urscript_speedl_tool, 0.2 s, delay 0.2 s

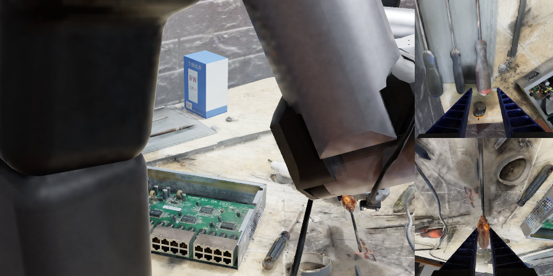R 208 469 804, 2 97 26, -100 0 8, 23. L -207 466 1066, 14 98 11, 59 0 -80, 47. Camera 544, 0 42 91, 100 0 0

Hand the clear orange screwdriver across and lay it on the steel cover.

speedl(in_tool([-0.014, 0.004, -0.027, -0.10, -0.05, -0.48]), a=5) # right
rq_move(255) # right
speedl(in_tool([0.017, 0.035, -0.040, -0.14, 0.08, -0.02]), a=5) # left
rq_move(140) # left
